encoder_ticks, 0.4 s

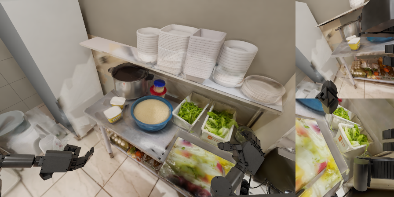R joints -107 91 -131 86 70 97 133, 423 -457 235, 72 15 -68, -16 99 5, 123, tips -60 -29 152, -102 -168 146, -79 -190 142, -6 -90 64. L joints -89 -73 -125 74 -69 -108 4, 437 390 193, 80 33 -50, 32 -94 -11, 129, tips -62 47 147, -95 192 126, -74 219 119, -11 105 32. Torso joints 353. Base. Head 0 43. Camera 54 -2 898, 75 -3 -67, -4 -100 0
836,3079,553,3028,2849,3157,3565,123,-60,-29,152,-102,-168,146,-79,-190,142,-6,-90,64,1038,1218,630,2891,1259,819,2090,129,-62,47,147,-95,192,126,-74,219,119,-11,105,32,353,0,0,2048,2048,2536

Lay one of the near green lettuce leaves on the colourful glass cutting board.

836,3079,553,3028,2849,3157,3565,123,-60,-28,152,-102,-168,146,-79,-190,142,-6,-90,64,1038,1218,630,2891,1259,819,2090,129,-62,47,147,-95,192,126,-74,219,119,-11,105,32,353,20,-4,2067,2048,2536
